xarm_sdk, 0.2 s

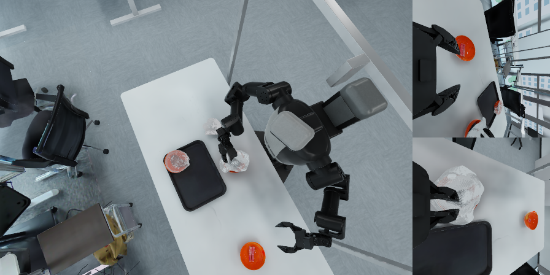R 301 -56 89, -1 50 -86, 100 0 -1, 20. L 268 439 187, 76 -31 -58, -37 -93 0, 92. Camera 530 81 1429, -11 -25 -96, -91 41 0
right.set_servo_cartesian([300.8, -56.0, 89.5, -179.6, -30.2, 90.0])
right.set_gripper_position(183)
left.set_servo_cartesian([268.2, 438.9, 187.0, 179.8, -54.7, -21.8])
left.set_gripper_position(850)

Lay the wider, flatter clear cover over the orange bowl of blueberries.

right.set_servo_cartesian([301.7, -65.0, 112.6, -179.8, -31.7, 90.1])
right.set_gripper_position(395)
